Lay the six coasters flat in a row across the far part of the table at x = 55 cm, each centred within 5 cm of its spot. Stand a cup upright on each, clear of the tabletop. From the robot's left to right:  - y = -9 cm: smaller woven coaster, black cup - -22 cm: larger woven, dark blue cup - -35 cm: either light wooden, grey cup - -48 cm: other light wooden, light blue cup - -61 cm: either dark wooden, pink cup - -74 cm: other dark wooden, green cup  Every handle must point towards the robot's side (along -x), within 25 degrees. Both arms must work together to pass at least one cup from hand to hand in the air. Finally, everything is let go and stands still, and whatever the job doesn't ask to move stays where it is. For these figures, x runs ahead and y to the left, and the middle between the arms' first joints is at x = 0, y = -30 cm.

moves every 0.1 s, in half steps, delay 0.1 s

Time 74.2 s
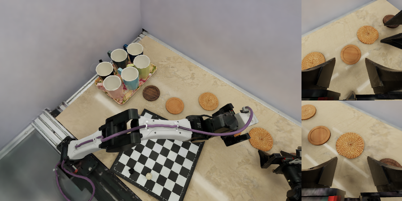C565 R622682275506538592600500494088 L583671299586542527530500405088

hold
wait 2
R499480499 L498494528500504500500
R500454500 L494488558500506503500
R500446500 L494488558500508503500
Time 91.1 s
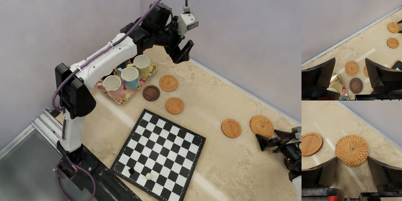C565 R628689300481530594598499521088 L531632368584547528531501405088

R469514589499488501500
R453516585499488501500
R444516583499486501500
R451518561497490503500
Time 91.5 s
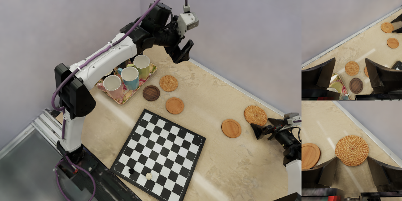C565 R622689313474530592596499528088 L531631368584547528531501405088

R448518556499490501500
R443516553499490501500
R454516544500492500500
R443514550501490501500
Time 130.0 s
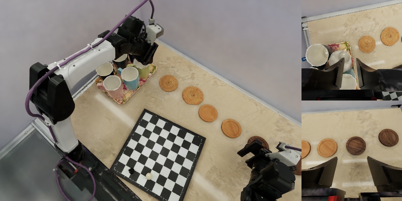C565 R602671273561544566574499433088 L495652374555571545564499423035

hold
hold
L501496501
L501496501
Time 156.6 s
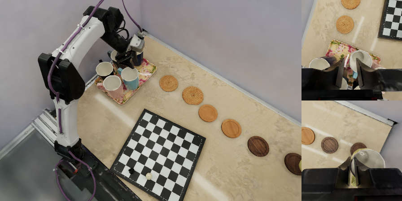C565 R642658265521573565596498471009 L479653366567571480469503405034

R505514524510492501491
R505512524511492500491
R503512523510492501491
R502510521510492501491
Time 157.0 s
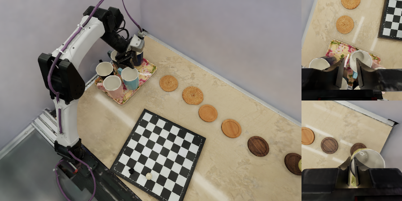C565 R643658267520572566596499472009 L479653366567571480469503405034

R500510514507494501491
R500504508
R500498503
R500496500
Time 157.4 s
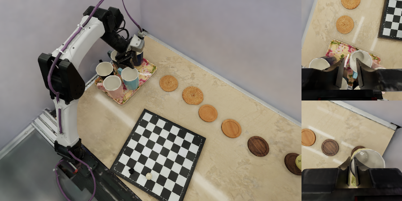C565 R643660269518570569597500475009 L479653366567571480469503405034

hold
hold
R499498496
R500496497
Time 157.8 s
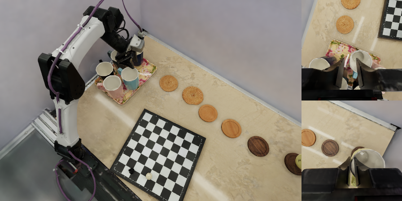C565 R643660269517570569597500475009 L479653366567571480469503405034

R499494499
R499494499
R499494499
R499496499
R499494499
R499496499
R499494499
R499496499
R499496499
R499496499
R499510499 L501518501500498500500
R501522499 L501536504500496500500
R501536499 L501548504
R504534501 L504540510507496499500
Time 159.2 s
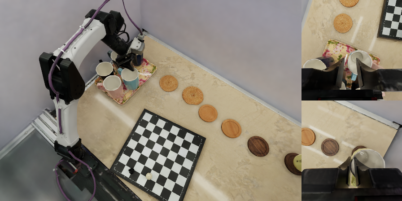C565 R642665268515572568597503475009 L479660365566571477470498405034

R509528506503500494491 L506528514511496497500
R513520507504500490491 L506520517513496496500
R514514505503500491491 L506516517513498496500
R509512503 L506516517511498497500
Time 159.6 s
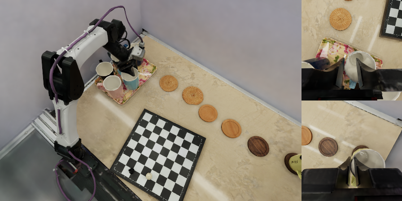C565 R642668268517571569597501475009 L479667365567571478470499404034

R506512500 L506506514508498497500
R506512500 L504498513508498497500
R506508500500502497525 L503492511507498499500
R504506499499502499525 L501492507507498499500
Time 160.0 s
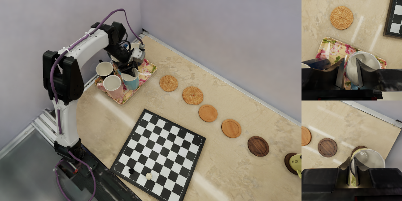C565 R643668268517570569597500475011 L479669366567571480471501404034

R501506499497502500523 L503490506
R497506494 L501488504
R496508493496502504500 L503486506
R497508492496502504500 L501488504
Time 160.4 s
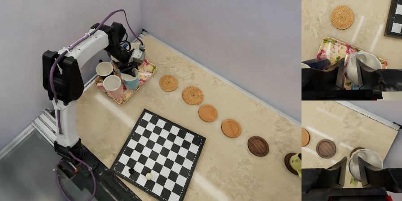C565 R644668269519569570597499476033 L479669366568571481471502404034

R494482492496502504500 L500494503501500501466
R493456493496502504500 L500500500499500501466
R490426493 L499504499499500501478
R487410493 L497502500500502500493
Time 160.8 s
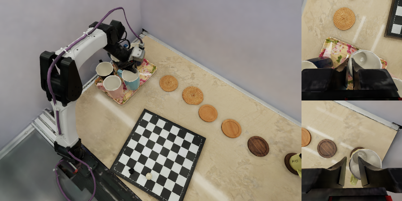C565 R644662269520568570597498475033 L479667366568571483472503404008

R481440487496502507500 L499500499500502500493
R453464479493502510500 L499500499500502500493
R428480474492502514500
R422478474493502513500
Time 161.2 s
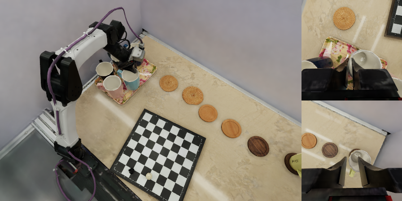C565 R642653268520568570597497475033 L479667366568571483472503404008

R421462484499502507500 L500472500
R424466492503502503500 L501440501501502499493
R441486498 L503440503
R466500503 L513422498503498497493
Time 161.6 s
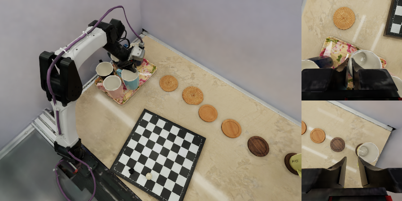C565 R631647264519568571597498476033 L479663367568572484472505404008

R489504509 L517420486500494497493
R494514506497504506500 L520414480497492497493
R492514503497504506500 L535404473500486494493
R490514504497502506500 L553396463501482493493
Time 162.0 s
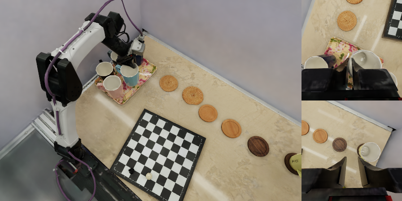C565 R631646265521567571597496475033 L479656367567572486476504403008

R490514504497502506500 L567394454501476493493
R492510503497502506500 L556416463501480493493
R496508501 L559436465500476494493
R499508499 L560454470497472494493
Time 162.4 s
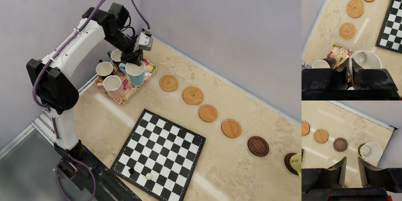C565 R630646266520568571597498475033 L488643359570571492483506402008

R499506499 L572460467499468496493
R499506499 L563458475501476493493
R499506499 L572452475506474489493
R499506499 L572452478507470487493
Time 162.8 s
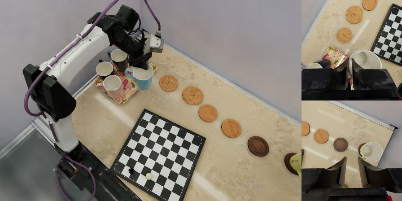C565 R630646265520568570597498474033 L496641352569573497493502400008

R500504500 L582458471506466489493
R500504500 L572458481507472487493
L579460479508472486493
L579466482508468486493
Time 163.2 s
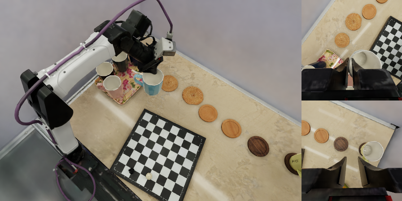C565 R629647265520569570597499474033 L505639345568573504504501400008

L587468476508464486493
L576466482510472484493
L580466481508470483493
L579470485510466482493
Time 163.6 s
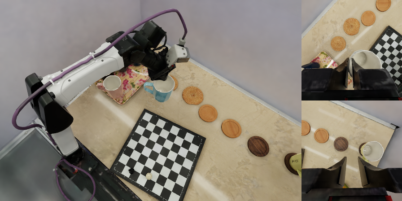C565 R629647265520569570597499474033 L514641338566574510515501401008

L589474481510462482493
L578472486511470480493
L580482484508470480493
L583498489508468480493
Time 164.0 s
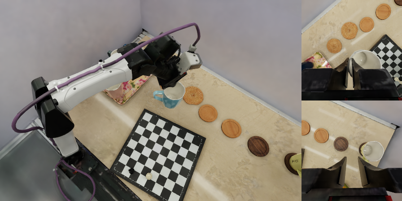C565 R629647265519569570597499474033 L522641332565574519527502404008

L590512485507464482493
L581510492507470482493
L581530492504472484493
L569544501504472487493
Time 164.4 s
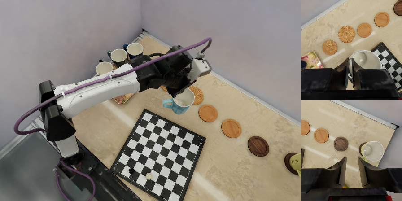C565 R629647265519569570597499474033 L529644326563573526537501407008

L567548503506472489493
L565546502506476489493
L559528502505482486493
L552518509507484484493
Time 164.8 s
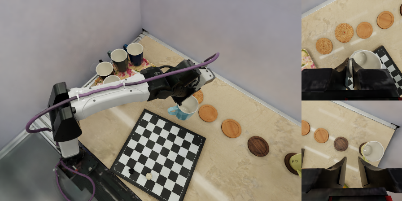C565 R630647265519569570597499474033 L533653323558575531545502411008

L547512515507486484493
L544514515508488486493
L544518512508490486493
L543520508507492487493
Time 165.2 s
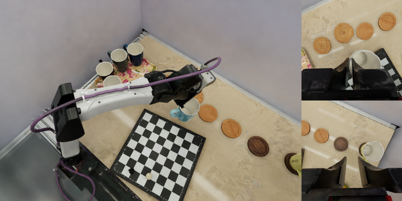C565 R630647265519569570597499474033 L534655324557575534549502413008

L543518508507494487493
L544514509505494486493
L543512511507494484493
L543506511508494486493
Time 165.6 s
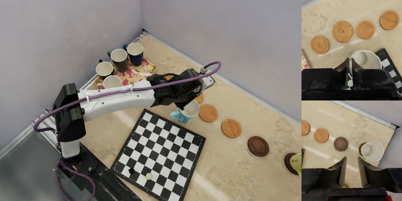C565 R630647265519569570597499474033 L534659323556575534550502413008

L543502511508494486493
L543496511508496486493
L541494512507496484493
L541494512507496484493
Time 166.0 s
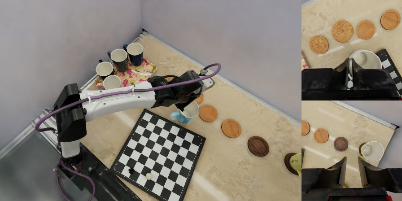C565 R630647265519569570597499474033 L534660323556575534550502413008

L541494512507496484493
L537494511507496487493
L531490508506498489493
L523484508506498489493
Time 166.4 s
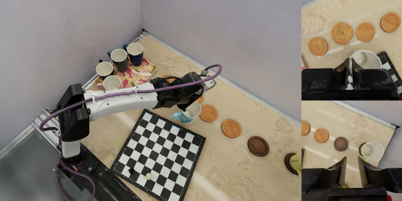C565 R630647265519569570597499474033 L537662323557574536551502414008

L517478508504498490493
L511478508503498491493
L504484504
L501488501
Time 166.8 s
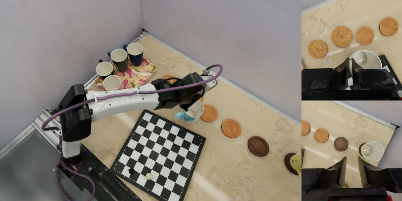C565 R630647265519569570597499474033 L539661324559571537552502415008

L501488501
L501488501
L501488501
L500490503
L499492501
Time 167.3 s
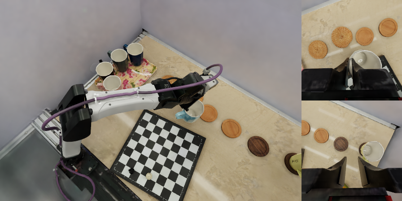C565 R630647265519569570597499474033 L539660324560571538552501415008

L497494500
L497496500
L497496500
L497496500
L497496500
L497496500
L499496499
L499508499500502500493
L500522497500504500493
L500534497
L500546497501506501493
L497558497
